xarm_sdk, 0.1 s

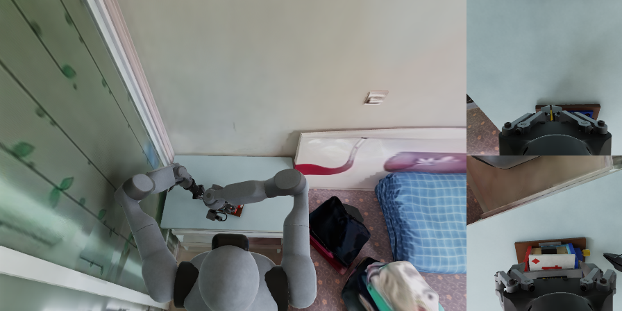R 431 60 108, 27 -9 -96, 32 95 0, 89. L 494 163 42, -14 -52 -84, 97 -26 0, 4. Camera -103 -24 1396, 56 3 -83, 3 -100 -2
right.set_servo_cartesian([430.9, 59.7, 108.5, -179.7, 16.4, 161.7])
right.set_gripper_position(844)
left.set_servo_cartesian([493.9, 163.5, 41.9, -179.7, 32.6, 75.1])
left.set_gripper_position(34)

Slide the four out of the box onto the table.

right.set_servo_cartesian([430.6, 59.8, 103.4, -179.8, 16.4, 161.6])
right.set_gripper_position(849)
left.set_servo_cartesian([494.0, 163.4, 42.0, -179.7, 32.7, 75.1])
left.set_gripper_position(27)
